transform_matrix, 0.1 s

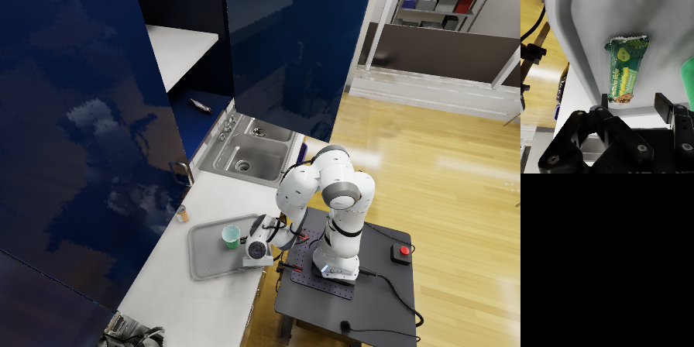R 375 22 68, 22 -52 -82, 93 38 1, 64. Camera 163 588 1287, 20 -61 -76, -95 -30 0
matrix: -0.307 0.925 0.221 0.375 0.765 0.379 -0.521 0.022 -0.566 0.009 -0.824 0.068; gripper: 0.064

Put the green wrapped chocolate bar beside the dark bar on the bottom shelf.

matrix: -0.307 0.928 0.212 0.374 0.768 0.374 -0.520 0.014 -0.562 0.003 -0.827 0.041; gripper: 0.063
